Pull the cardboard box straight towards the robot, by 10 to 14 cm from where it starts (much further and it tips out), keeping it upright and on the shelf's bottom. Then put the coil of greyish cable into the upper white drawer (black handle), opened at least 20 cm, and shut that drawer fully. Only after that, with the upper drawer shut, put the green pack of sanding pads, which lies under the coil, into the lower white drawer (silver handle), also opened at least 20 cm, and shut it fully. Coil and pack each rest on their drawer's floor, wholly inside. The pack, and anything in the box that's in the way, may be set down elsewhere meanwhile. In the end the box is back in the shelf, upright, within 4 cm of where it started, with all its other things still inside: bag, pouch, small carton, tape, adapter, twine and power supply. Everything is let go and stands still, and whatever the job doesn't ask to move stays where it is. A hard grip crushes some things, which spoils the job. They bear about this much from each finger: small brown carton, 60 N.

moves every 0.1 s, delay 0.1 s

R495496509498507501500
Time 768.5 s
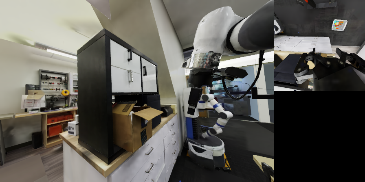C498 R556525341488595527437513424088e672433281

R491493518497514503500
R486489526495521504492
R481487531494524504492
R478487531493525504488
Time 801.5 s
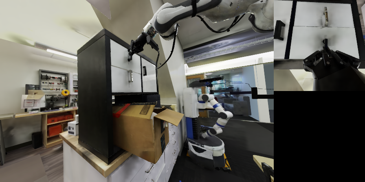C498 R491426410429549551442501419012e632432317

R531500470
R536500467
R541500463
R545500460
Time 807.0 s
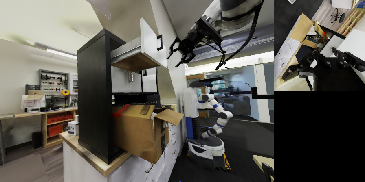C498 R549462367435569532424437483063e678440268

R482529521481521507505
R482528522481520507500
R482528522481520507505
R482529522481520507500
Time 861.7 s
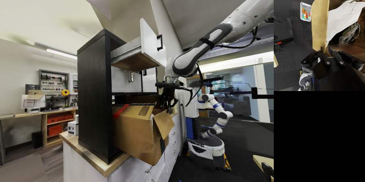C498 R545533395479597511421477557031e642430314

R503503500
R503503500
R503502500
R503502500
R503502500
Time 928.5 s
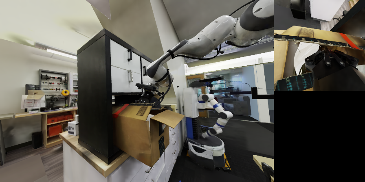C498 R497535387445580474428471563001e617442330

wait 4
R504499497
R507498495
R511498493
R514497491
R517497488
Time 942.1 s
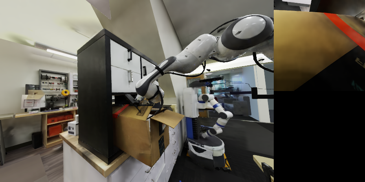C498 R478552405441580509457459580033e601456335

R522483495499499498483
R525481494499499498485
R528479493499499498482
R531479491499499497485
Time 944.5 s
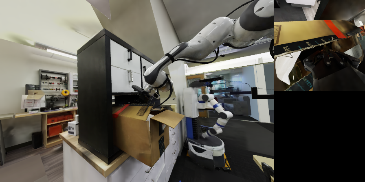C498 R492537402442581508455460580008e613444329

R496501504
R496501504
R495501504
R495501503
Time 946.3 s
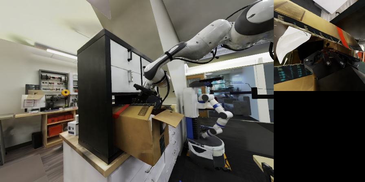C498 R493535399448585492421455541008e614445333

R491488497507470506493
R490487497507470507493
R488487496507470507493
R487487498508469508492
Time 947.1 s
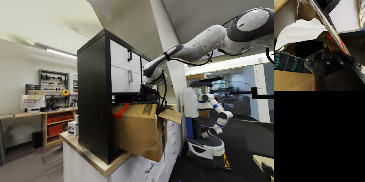C498 R495534396454585474415450486007e614448338

R502476507516479512493
R505471507518480514493
R514462508519485513493
R523455506519490512493
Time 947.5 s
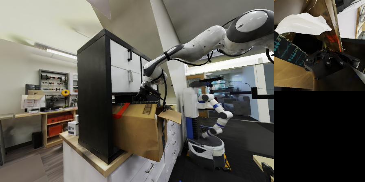C498 R494531398452584475424446463007e616447339

R532450499517495510493
R537447492515497508493
R541443482512497505493
R543441476509497502493
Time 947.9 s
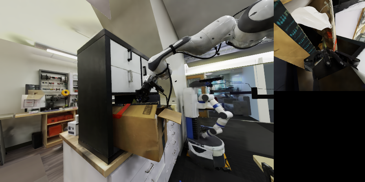C498 R500519402447584487430448451007e622441333

R545440471506496499493
R548440468504496496493
R538458475503497497493
R526475483
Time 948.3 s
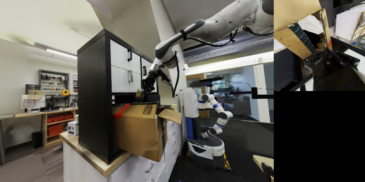C498 R510502397448585490431452446007e631434323

R516491489
R510500492
R508501494
R507498495
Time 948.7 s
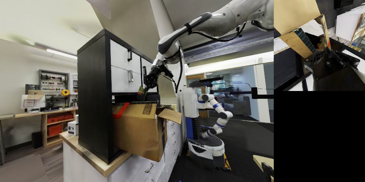C498 R514499394450586490431453445007e635432319

R506495495
R504494495
R503494495
R501497496
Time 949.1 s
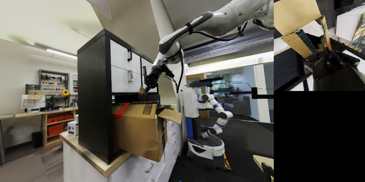C498 R516498394450586491430453445007e635432318

R500499498
hold
R497501502
R497501502
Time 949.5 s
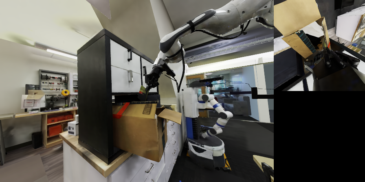C498 R517498393450586491431454444007e636431316

R496500502
R496500501
R496500501
R496500501
R497500501
R497500501
R509504506494497506493
R521507511489494510493
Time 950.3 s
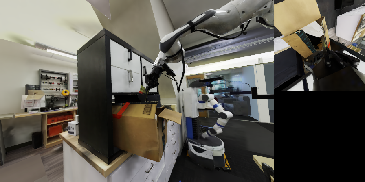C498 R516497393450586491431454444007e636431316

R534511517485492513493
R542513521484491514493
R543512520483490515493
R540511517483490515493
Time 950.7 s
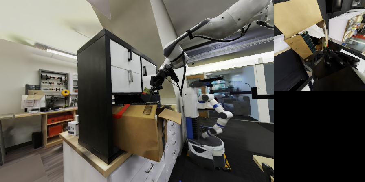C498 R525500398438575475444436447007e638431320

R538511515483490515493
R536510515483489515493
R534509516483489515493
R533508518483489516493
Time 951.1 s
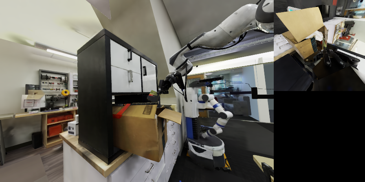C498 R539504402431558458460420455007e639434328

R530510519482489515493
R528513518481489515493
R523518515480489514493
R519522513480489513493
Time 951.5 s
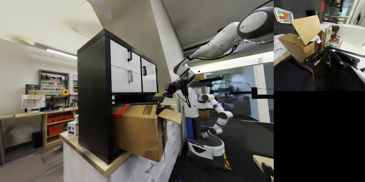C498 R549507406427537442478408468007e639439341

R514527510479489512493
R511529507478489511493
R508529505479489510493
R507527505482490509493
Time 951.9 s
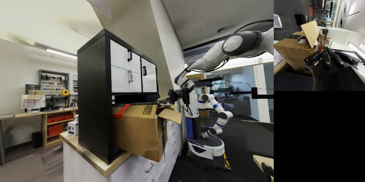C498 R555516408429515431493401486007e639450356

R505521504485491507493
R504515503490492505493
R503510502493494503493
R502506502496495501493
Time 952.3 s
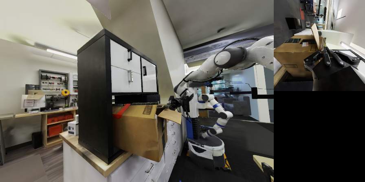C498 R556524409432500426500400500007e638461366

R502503501497496500493
R502503500498496500493
R502504499498496500493
R502507498498496500493
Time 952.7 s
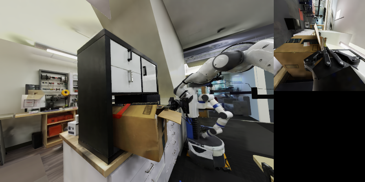C498 R556526409433497426502400502007e637465369

R502508498498496500493
R503507498498497500493
R503505498499497499493
R503503499499497499493
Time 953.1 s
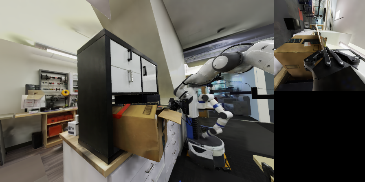C498 R556528409433496425503400502007e637466369

R503503499499497499493
R503503499499497499493
R503503499499497499493
R503503499499497499493
R503503498499497498493
R502503498499497498493
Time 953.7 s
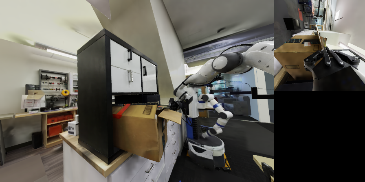C498 R556528409434496425504400503007e637466370

R502503498500498498493
R502503498500498498493
R502503498
R501502498
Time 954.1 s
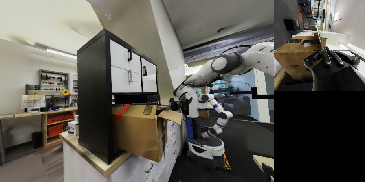C498 R556528409435495424503400504007e637468371

hold
hold
hold
R500501499500500499540
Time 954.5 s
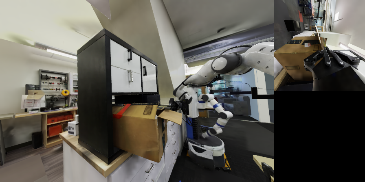C498 R557528409436496424502400503007e637468371

R500501500500500499540
R499501500500500499540
R498499501500501500530
R498498501500501501517
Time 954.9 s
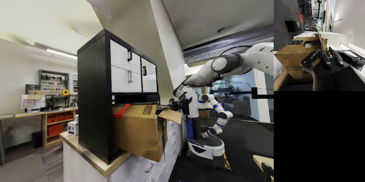C498 R557529409436496423501400504033e637468371

R498498501500501501505
R498498501
R498498501
R498498501
R498498501
R498498501
R498498501
R498498501
R498498501
R498498501
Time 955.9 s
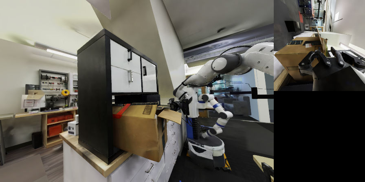C498 R557529409436496423501400504050e637468371

hold
hold
hold
hold
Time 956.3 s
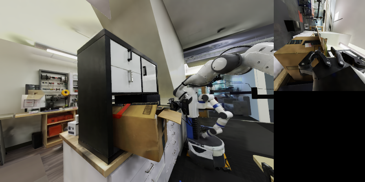C498 R557529409436496424502400504050e637468371

hold
R512499501502503499500
R523499503504507498500
R530495503507510496500
R534489500509512495500
R526480493513513493500
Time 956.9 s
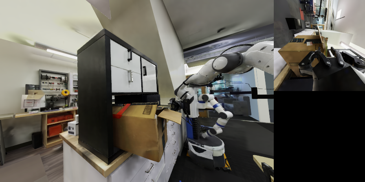C498 R560529412431500427501400500050e639465369

R516473485516513491500
R505468479519513489500
R499465474520513489500
R497466472521513488500
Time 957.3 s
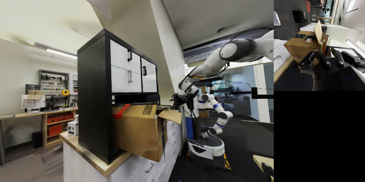C498 R562522414423515438493401485050e642451358

R498468472521513488500
R498469473521513489500
R499470475520513489500
R495470477520512489500
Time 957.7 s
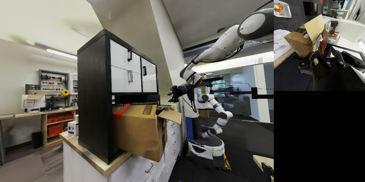C498 R558511410419536454480409464050e643437337

R490470478520511489500
R481469478521509488500
R474468479521507487500
R469468480522505486500
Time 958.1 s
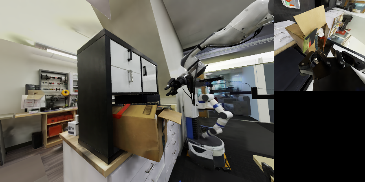C498 R551500407418550473468421448050e646430318

R466468482522503485500
R465468485522503485500
R464467489522503485500
R462464493523503486500
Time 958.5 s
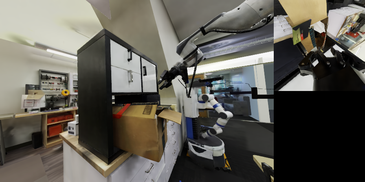C498 R538489402424565490457439433050e646428306

R461463496523503486500
R460462497523502487505
R459461498523502487505
R458461499523503487505
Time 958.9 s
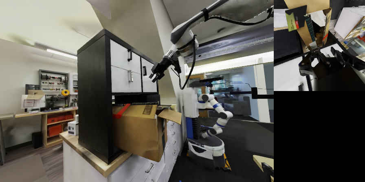C498 R526479399432573507450460423050e645428302

R456462502522503488500
R454467506520503489500
R454471511518502490500
R460486521512502493500
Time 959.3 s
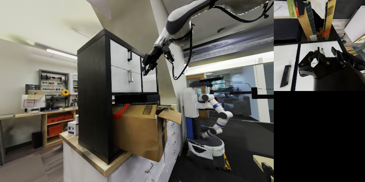C498 R511465394443577529444490418056e641429302

R465498528507501496500
R472509534503501497500
R474514535
R475514532
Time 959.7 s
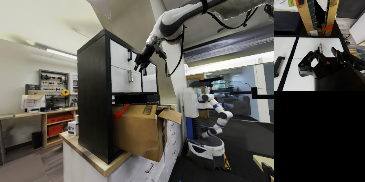C498 R502463396446576535444499417056e637430310

R477512527
R480509522
R485506516
R487504514
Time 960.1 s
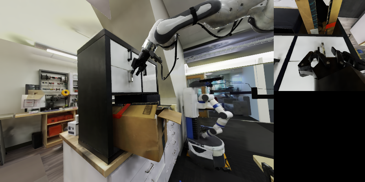C498 R496467403446577535444498417056e632433319

R489504513
R490504513
R490506514
R490506514
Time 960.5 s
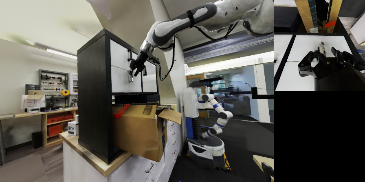C498 R493468404446577535444498417056e630434322

R490507515
R492506514
R494504512
R496503511
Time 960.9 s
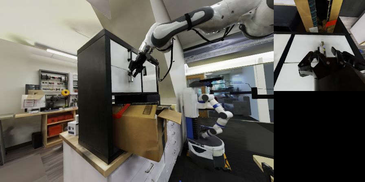C498 R491469405446577535444498417056e629435324

R498502510
R499502510502502499500
R499502510502502499500
R498502508
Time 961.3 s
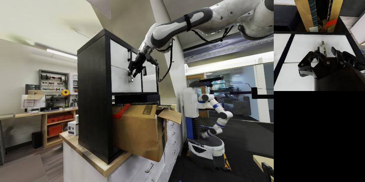C498 R491469406446576536443499418056e628435325

R498502506
R499501504
hold
hold
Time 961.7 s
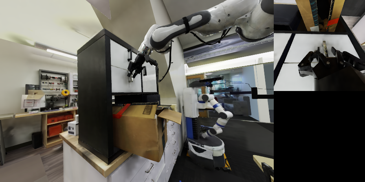C498 R490470408447576537443499418056e627436326

R502499499
R502500499
R502500499
R503500499
R503500499
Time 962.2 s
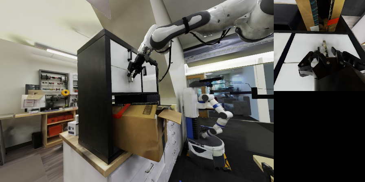C498 R490470408447576537443499418056e627436326

R503500499
R503500499
R502500499
R502500499500500499460
R502500499500500499460
R502499499500500499460
R502499499500500500463
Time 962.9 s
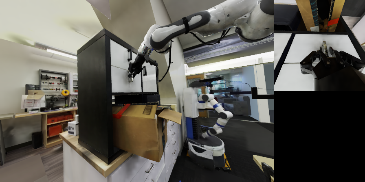C498 R490470408447577536443500418030e627436326

R501498499500500500478
R501498499500500500486
R501498499500500500486
R501498499500500500486
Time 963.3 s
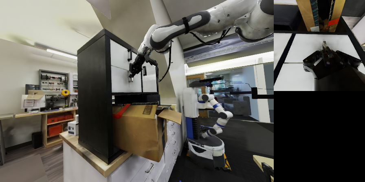C498 R490470408448577537443500418014e627436326

R501498499
R501498499
R501498499
hold
R502498499
R503498498
R505498496
R507498495
R512499491
R516499488
R522499484
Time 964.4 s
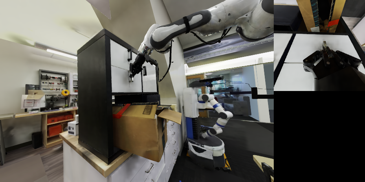C498 R491470408448577537443501418014e628435325

R526498481
R531498478
R535498475499501503490
R540498472499501503490
